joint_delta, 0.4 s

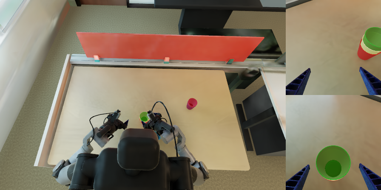R joints -6 -33 22 -126 -34 54 -96, 383 -68 150, 60 56 -57, 68 -73 0, 94. L joints 0 40 -23 -134 19 52 74, 375 114 164, 70 -42 -58, -52 -86 0, 94. Camera -24 -37 1357, 44 0 -90, 3 -100 1

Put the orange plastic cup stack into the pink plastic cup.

R494519520548511467482501 L500502502500501500498501
